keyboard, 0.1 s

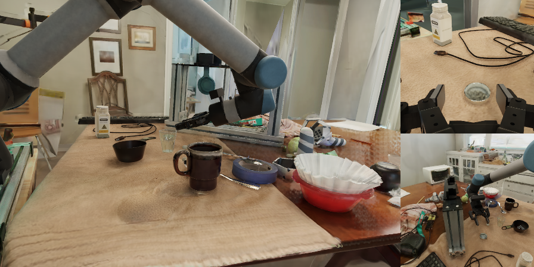R -48 177 836, -89 37 26, 28 -1 96, 58. Camera 245, 1 24 97, 100 -5 0

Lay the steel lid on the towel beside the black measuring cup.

> a2 f3 w1 e1
